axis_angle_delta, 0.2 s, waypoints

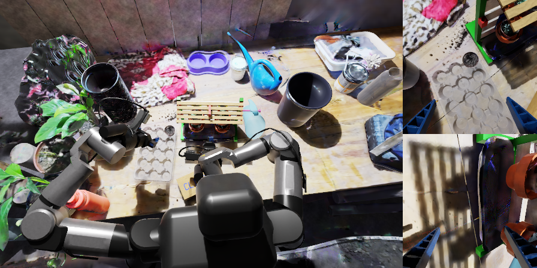R 381 -27 96, 56 -3 -83, 82 -9 56, 89. L 420 237 249, 48 -32 -82, -55 -83 0, 90. Camera 19 30 1137, 39 -2 -92, -9 -100 -2

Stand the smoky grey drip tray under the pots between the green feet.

done
